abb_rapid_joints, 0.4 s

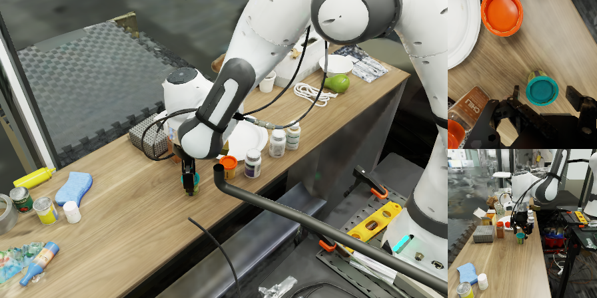R joints 25 38 -1 -118 1 157 -28, 529 239 51, 1 0 -100, -77 64 -1, 72. Camera -88 680 912, 52 -48 -70, -68 -73 0
MoveAbsJ [25.3,38.3,-1.1,-118.5,1.0,156.9,-27.6], vmax, fine, tool0;
g_MoveTo 71.9;

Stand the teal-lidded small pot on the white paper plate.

MoveAbsJ [25.1,38.3,-1.0,-118.5,1.1,156.6,-27.6], vmax, fine, tool0;
g_MoveTo 12.4;
